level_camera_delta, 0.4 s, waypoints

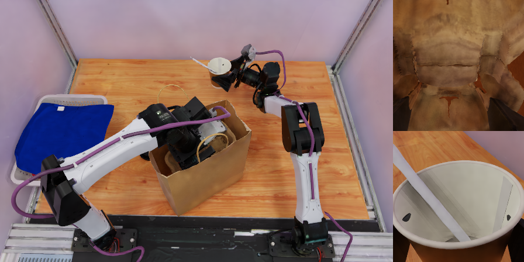R 86 813 746, -89 -10 45, 44 11 89, 79. L -31 765 361, 30 94 18, 51 0 -86, 63. Camera 959, 0 86 51, 100 0 0

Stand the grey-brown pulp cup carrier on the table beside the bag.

R500500500500500500499 L495386498514502472506
